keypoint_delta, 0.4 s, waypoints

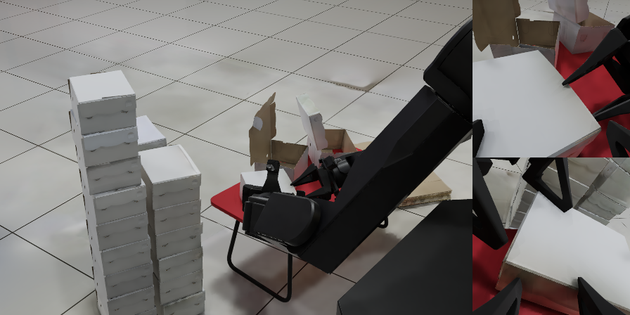R 143 808 1257, -94 31 -17, -31 -48 82, 44. L 90 788 1214, 26 30 92, 96 -2 -26, 98. Camera 871, -1 49 87, 100 1 0

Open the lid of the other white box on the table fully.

R502514524503495495504510493 L476490488478499517482495495
